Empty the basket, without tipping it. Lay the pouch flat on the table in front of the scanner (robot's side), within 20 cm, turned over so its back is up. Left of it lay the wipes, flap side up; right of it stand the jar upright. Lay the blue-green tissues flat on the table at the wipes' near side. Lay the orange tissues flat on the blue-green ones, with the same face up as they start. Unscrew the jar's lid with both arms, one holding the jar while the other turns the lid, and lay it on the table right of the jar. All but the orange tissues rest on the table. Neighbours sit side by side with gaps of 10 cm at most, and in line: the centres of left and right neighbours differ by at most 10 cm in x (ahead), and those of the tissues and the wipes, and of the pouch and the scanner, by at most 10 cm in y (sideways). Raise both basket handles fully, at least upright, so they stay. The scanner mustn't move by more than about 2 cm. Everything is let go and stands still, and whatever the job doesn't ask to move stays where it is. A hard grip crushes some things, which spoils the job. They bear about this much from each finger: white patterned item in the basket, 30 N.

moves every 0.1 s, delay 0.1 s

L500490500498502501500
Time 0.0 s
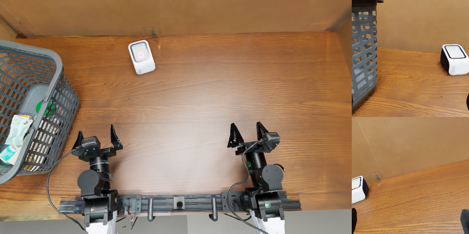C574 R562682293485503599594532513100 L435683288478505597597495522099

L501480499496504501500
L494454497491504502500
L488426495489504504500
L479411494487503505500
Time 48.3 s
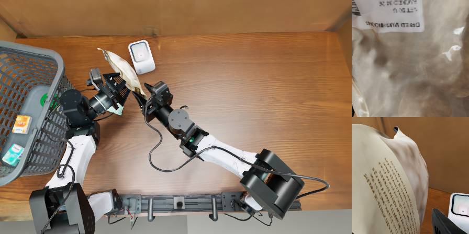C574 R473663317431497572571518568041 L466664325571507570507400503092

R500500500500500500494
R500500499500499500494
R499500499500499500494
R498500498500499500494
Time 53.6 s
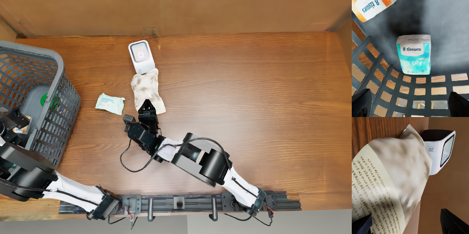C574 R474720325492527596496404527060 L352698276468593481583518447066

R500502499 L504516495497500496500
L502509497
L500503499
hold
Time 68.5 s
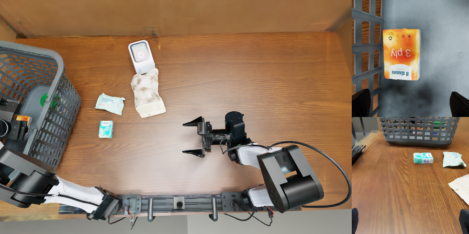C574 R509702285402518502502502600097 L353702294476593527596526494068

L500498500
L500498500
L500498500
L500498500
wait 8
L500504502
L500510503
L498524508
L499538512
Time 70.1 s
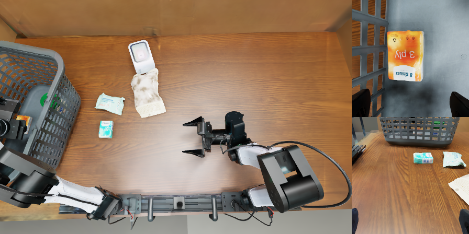C574 R509702285402518502502502600097 L352701295474592529596529494068

L504550511497499496500
L507558508495499493500
L508556501494498493500
L507550497495498494500
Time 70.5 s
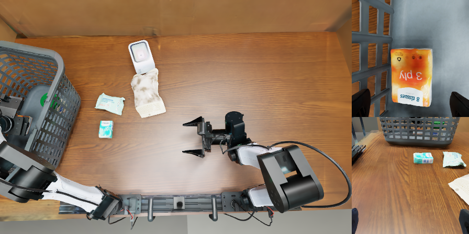C574 R509702285402518502502502600097 L350708300472591532595531493068

L511544494495497495500
L515542492495497495500
L522536490495497495500
L526529489496497496500
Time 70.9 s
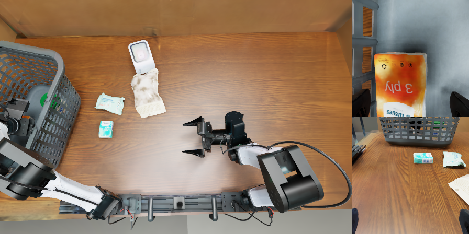C574 R509702285402518502502502600097 L351716300473591531595530493068

L523521490496498497500
L520512491497498498500
L515512493497498498500
L512512494497498498500
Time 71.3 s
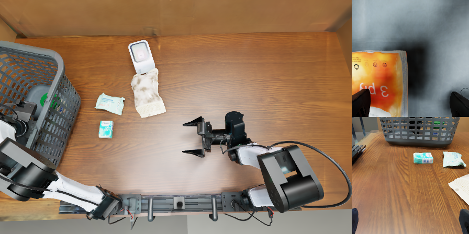C574 R509702285402518502502502600097 L356719299474592530595529493068

L507507496498498498500
L505502498498499498500
L502491499501500496500
L500481500504501495500
L493477499511501494500
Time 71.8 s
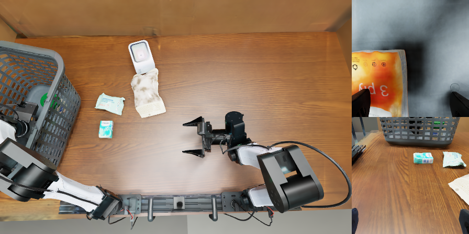C574 R509702285402518502502502600097 L358718299478593529596526492068

L488478493516501493500
L487484489513499494500
L490488491509499496500
L496491498506500498500
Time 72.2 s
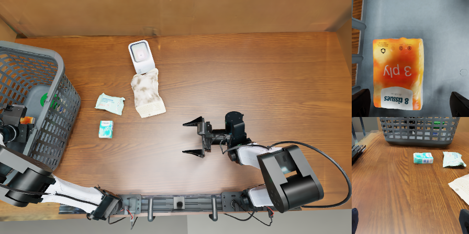C574 R509702285402518502502502600097 L353713295483590539598520497068

L500494501504501499500
L500495501
L500496500
L499496499
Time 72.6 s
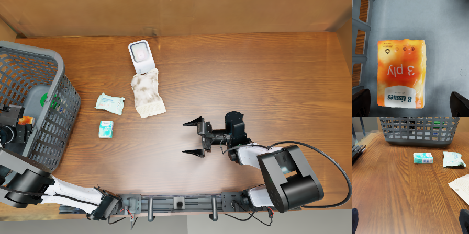C574 R509702285402518502502502600097 L353712296484589542598519497068

L499496499
L499496499
L499497499
L500498500
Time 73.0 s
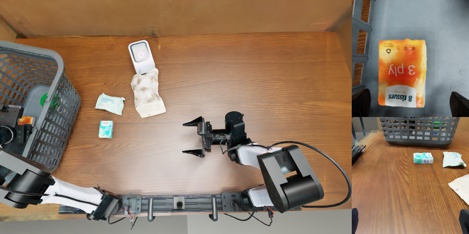C574 R509702285402518502502502600097 L353712295484589543598519498068

L500499500
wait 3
L495506502499496501500
L490512504499492503500
L488523509499493503500
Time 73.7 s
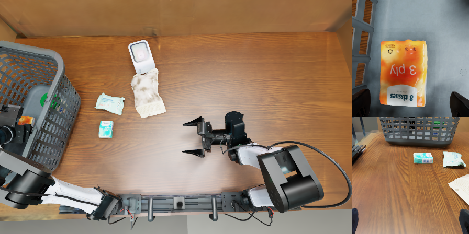C574 R509702285402518502502502600097 L352711296482588544598520498068

L492537511498495500500
L499544509496497496500
L504548506495498494500
L504538503495498495500
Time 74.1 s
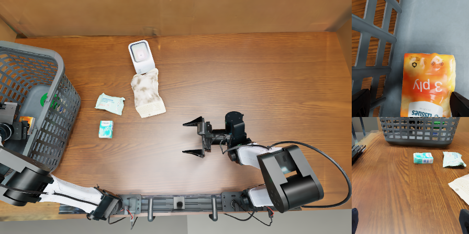C574 R509702285402518502502502600097 L347713299476585546596526502068

L505532501495499495500
L506532500495499495495
L506531500495499495495
L506531500495499495494
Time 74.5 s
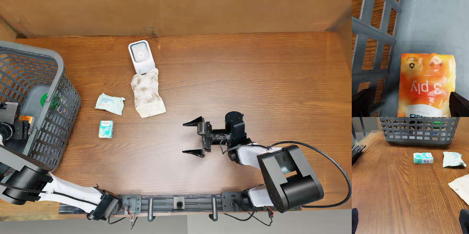C574 R509702285402518502502502600097 L347714300475585546596526503065

L506531499495498495494
L506529499495498495494
L505529498495498495494
L505528497495499495494
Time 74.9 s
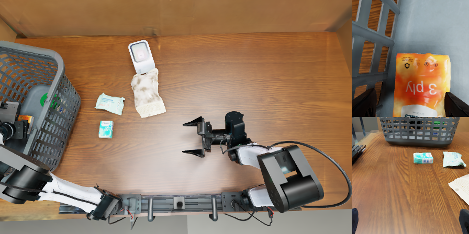C574 R509702285402518502502502600097 L347714301476585546597526503055

L505527496495499496494
L506527496495499496494
L506526495495499496494
L506526495495499496494
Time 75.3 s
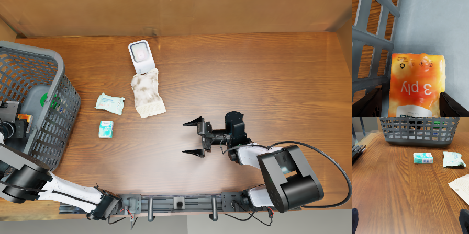C574 R509702285402518502502502600097 L347715302476585547597526503046

L506526494495499496494
L505526494495499496494
L505525493495499496494
L505525493495498496494
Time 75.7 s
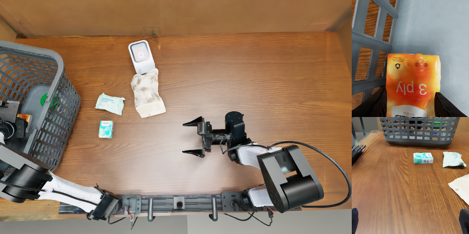C574 R509702285402518502502502600097 L347716302477585547597525502037

L504523493495498496494
L503518493495498497494
L503512494496498498494
L502511494497499499494
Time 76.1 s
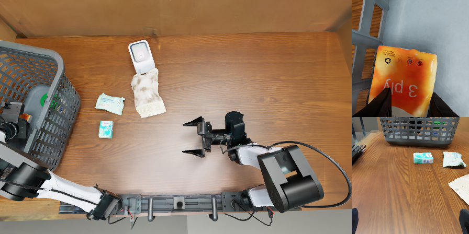C574 R509702285402518502502502600097 L348719302478587545597523502030

L502510494497499499494
L503511494497499498494
L503510494497499498494
L503510495497499498494
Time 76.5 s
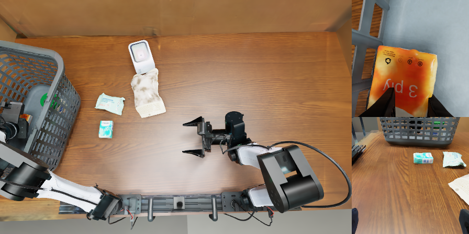C574 R509702285402518502502502600097 L348719302478587545597523502024

L503510495497499498494
L503510495497499498494
L503510495497499498495
L502510494497499498495
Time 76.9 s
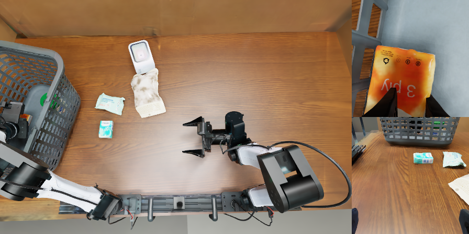C574 R509702285402518502502502600097 L348719302478587545597523502022

L502510494497499498507
L503510495497499498500
L503510495497499498500
L503510495497499498500
L502510494497499498500
L503510494497499498500
L503510495497499499500
L503510495497499498500
L503510494497499498500
L509509493497498498500
L515509492497498498500
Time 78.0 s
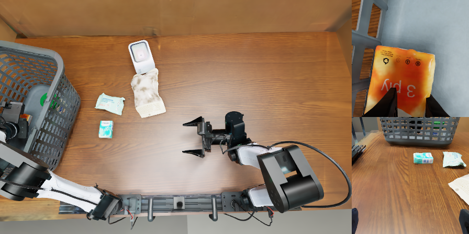C574 R509702285402518502502502600097 L348719302478587545597523502022

L524507489497498498500
L534506488496498497500
L535506489496499496500
L530506492497500496500
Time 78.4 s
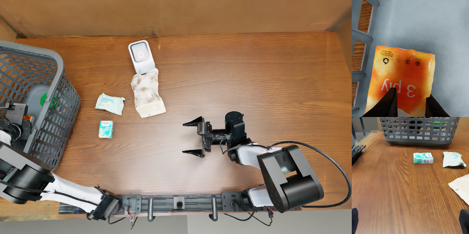C574 R509702285402518502502502600097 L353719300476586544597525504022

L521506495498501496500
L517505496498501496500
L511502498498501497514
L506499500498501498511
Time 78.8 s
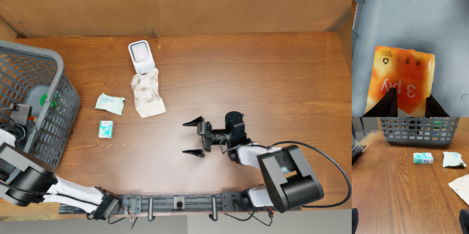C574 R509702285402518502502502600097 L355719299476587544597525504027

L500491500494502500539
L491483500492502502533
L485481503482504506516
L484481506475508508500
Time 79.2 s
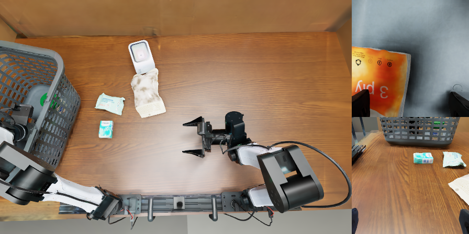C574 R509702285402518502502502600097 L356719297480592534598521502066

L487481511474510508500
L489483510476510507500
L491485508484508506500
L493487507490506504500
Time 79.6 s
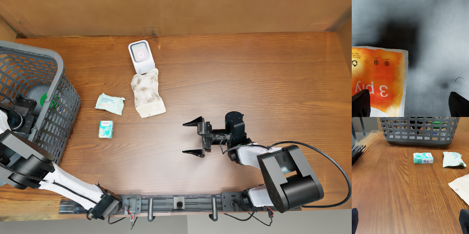C574 R509702285402518502502502600097 L355717299481598508597520487066

L495488506496504503500
L496488507500503502500
L498488506502503502500
L498488507502503501500
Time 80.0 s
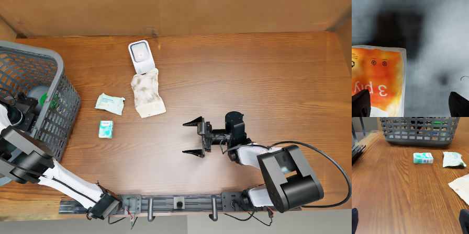C574 R509702285402518502502502600097 L354717299480598502597520483066

L499489506502502501500
L498488507502502501500
L498489507502502501500
L498490507503502501500
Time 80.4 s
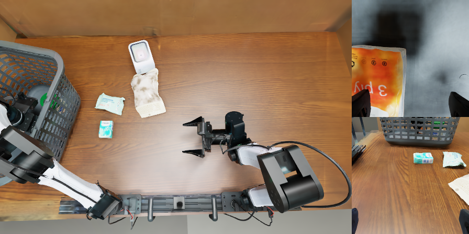C574 R509702285402518502502502600097 L354716299480598501596520483066

L500494505
L501496502
L500496502
L500496502
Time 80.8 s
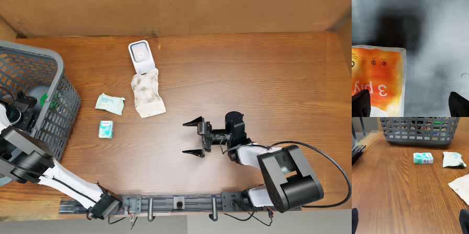C574 R509702285402518502502502600097 L354715300479598502596521482066

L500496502
L500497502
L500497501
L500497501
L500497501
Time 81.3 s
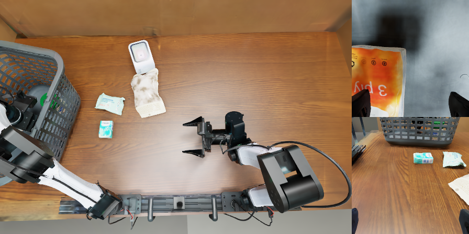C574 R509702285402518502502502600097 L354715300480598503596520481066

L500497500
L499497500
L499497500
L500497500
L499498500
L499498500
L500498500
L500498500
L500498500
L500498500
L502497498501501499495
L505497497503502496495
L510497489504503492494
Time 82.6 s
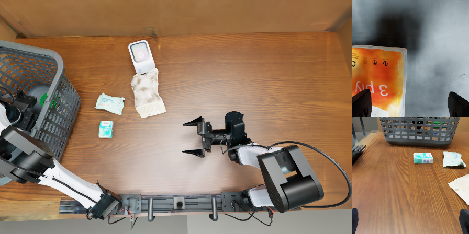C574 R509702285402518502502502600097 L354714301480598505596520481062

L516498481505504487494
L521501470504504482494
L525504465503504479494
L530507468502504477494
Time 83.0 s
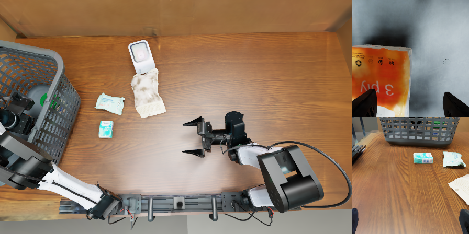C574 R509702285402518502502502600097 L357711296491599510597511480054

L533507472501504476494
L532507478500504478494
L529507481500503481494
L522512485499501486494
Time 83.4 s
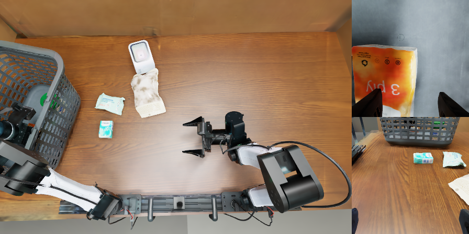C574 R509702285402518502502502600097 L366710287512599510597490477045

L518517486499500489494
L515519488498500491495
L512518490498500493500
L509514493499500495500
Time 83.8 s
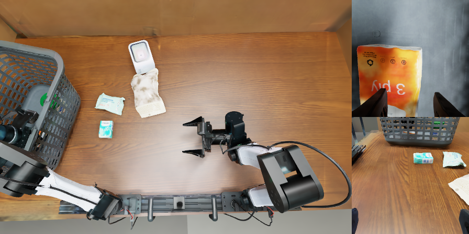C574 R509702285402518502502502600097 L370713284520598509596482476038

L507512493499500495500
L506510494499500496500
L506509494499500496500
L506509494499499496500
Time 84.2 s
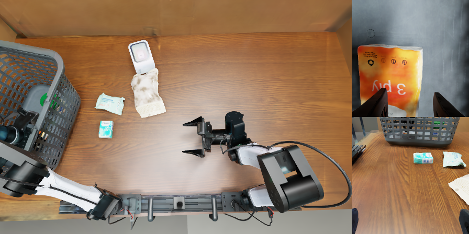C574 R509702285402518502502502600097 L371714284521597509595482476037

L506509494499499496500
L504507495499499497500
L502505497
L502505498
